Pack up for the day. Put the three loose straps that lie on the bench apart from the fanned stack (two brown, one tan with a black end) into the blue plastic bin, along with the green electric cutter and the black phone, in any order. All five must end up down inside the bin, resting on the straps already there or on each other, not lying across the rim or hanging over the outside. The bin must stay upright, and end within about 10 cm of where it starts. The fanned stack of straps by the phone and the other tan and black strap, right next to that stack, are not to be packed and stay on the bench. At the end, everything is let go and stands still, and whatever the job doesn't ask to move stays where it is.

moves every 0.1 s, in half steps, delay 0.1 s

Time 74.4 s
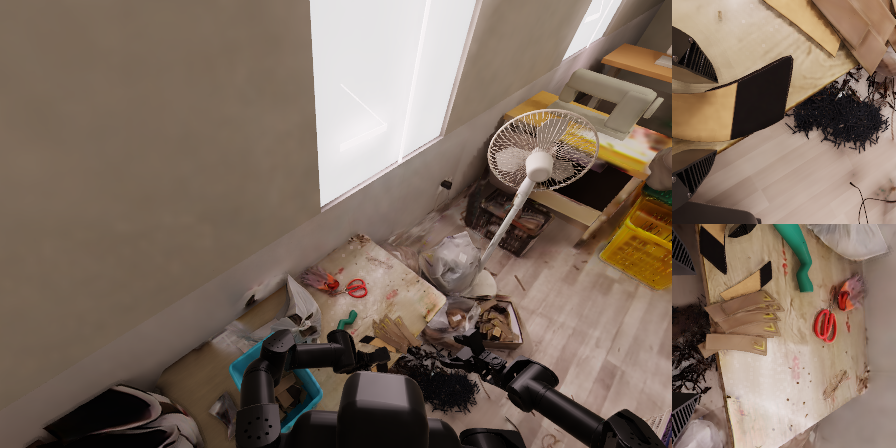C548 R596796364457567560581500559088e649704263 L535852354537593508521500402056e451743328

L504504498
L502506498
L502508496
L502508498
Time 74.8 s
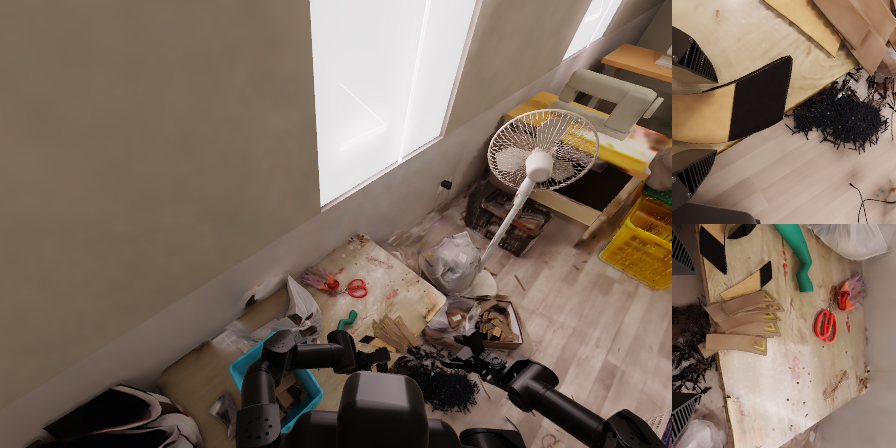C548 R596796364457567560581500559088e649704263 L536853355537593508521500402056e452744328

L500510496
L500500500
L500500500
hold
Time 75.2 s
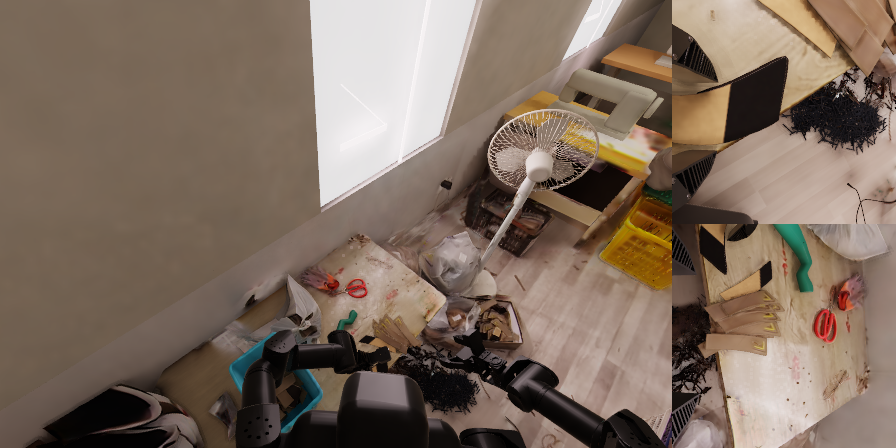C548 R596796364457567560581500559088e649704263 L537853355537592508521500402057e452744328

hold
L500500498500500500494
L500500498500500500495
L500500498500500500489
